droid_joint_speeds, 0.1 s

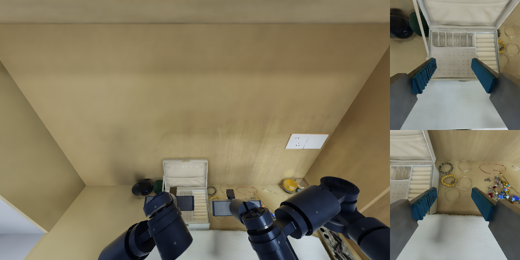R joints 166 -89 -9 114 41 -102 -69, 468 -136 148, 58 0 -82, 1 -100 0, 56. L joints -103 -120 163 -101 30 121 -58, 465 83 155, 50 0 -86, 0 -100 0, 56. Torso joints 556. Base. Camera 145 1 716, 85 0 -52, 0 -100 0

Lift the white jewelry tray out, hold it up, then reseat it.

[0.00, 0.00, 0.00, 0.00, 0.00, 0.00, 0.00, 0.78, 0.00, 0.00, 0.00, 0.00, 0.00, 0.00, 0.00, 0.81, 0.000, 0.000, 0.000, 0.00]
